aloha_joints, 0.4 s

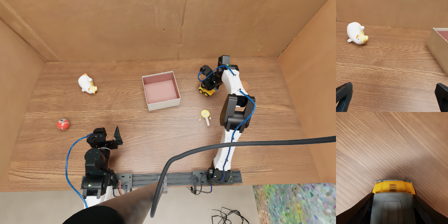R joints -8 134 111 -52 -19 -46, 519 -269 58, 29 28 -91, 66 -75 -2, 42. L joints -2 0 6 -22 -5 -5, 227 255 150, 96 5 -29, 7 -100 6, 93. Camera 5 -16 893, 38 -3 -92, -4 -100 1
[-0.035, 0.004, 0.108, -0.390, -0.090, -0.082, 1.00, -0.138, 2.336, 1.944, -0.916, -0.327, -0.804, 0.45]

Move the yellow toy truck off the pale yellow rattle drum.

[-0.035, 0.004, 0.108, -0.390, -0.090, -0.082, 1.00, -0.153, 2.365, 1.974, -0.925, -0.323, -0.834, 0.28]
